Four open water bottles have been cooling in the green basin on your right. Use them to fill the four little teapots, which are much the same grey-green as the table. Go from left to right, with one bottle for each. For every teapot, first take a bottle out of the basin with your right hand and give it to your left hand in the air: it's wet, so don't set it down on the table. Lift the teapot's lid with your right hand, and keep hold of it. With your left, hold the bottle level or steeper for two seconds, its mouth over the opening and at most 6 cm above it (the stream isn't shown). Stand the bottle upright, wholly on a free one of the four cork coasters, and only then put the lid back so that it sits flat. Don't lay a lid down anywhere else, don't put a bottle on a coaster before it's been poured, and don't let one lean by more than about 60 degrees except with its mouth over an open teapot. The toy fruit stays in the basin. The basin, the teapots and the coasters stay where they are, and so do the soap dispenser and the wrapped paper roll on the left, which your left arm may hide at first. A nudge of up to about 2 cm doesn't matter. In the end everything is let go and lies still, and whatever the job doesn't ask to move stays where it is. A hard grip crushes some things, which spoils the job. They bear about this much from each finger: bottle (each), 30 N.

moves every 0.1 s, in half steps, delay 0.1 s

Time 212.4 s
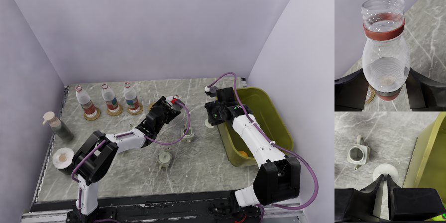C555 R550694377478580556593500536007 L501694404539515591577549458061

L449450572499460447500
L449448572501458447500
L447452570499458447500
L448464568497460449500
R478508500502496500500 L446498564494462452500
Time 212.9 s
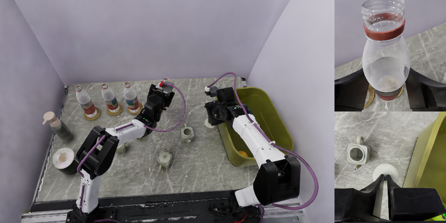C555 R550694377478580556593500536007 L493685418519505598595524480061

R455514500504494501500 L445524561494462454500
R433522503506490503500 L458562542493472468500
R413534499506488503500 L474584522494482479500
R413542497504490503500 L486584508496490485500
R421548497504492503500 L493562503500496488500
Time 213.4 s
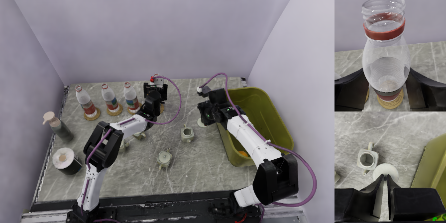C555 R540695378473578557591500542008 L486693428502507600600506498061

R435544499504494503500 L494544499504498490500
R447538501 L494530499503498492500
R457532501504498501500 L492520499505498493500
R465530500 L494518499503498492500
R478524496 L492516499503498494500
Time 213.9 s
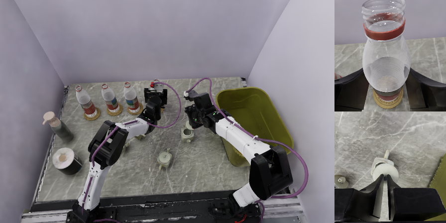C555 R527701379469576557588501547007 L486701428501506600600503499061

R491530494 L492518499
R497532493 L492520497
R499538492 L492522497
R500540490 L492524497
R498540489 L492524497
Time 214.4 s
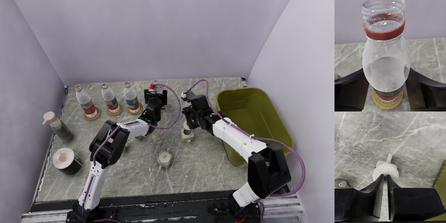C555 R525703380469575559588500547008 L486703428501505600600502499061

R498538489 L492524497
R498530489 L492520497
R498526489 L492514497
R500520490 L492512497
R500520490 L492510497
